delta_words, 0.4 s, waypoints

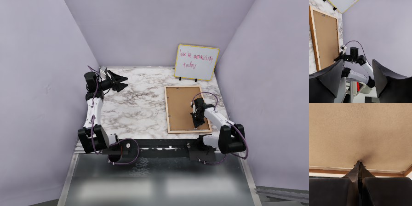R 320 934 335, -2 100 8, 99 1 12, 0. L -177 633 515, 78 12 61, 13 -99 2, 60. Camera 959, 1 87 49, 100 -1 0

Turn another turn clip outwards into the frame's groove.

R right 4 near 8 tipnear 2 cw 19 L right 0 tipaway 0 open 1
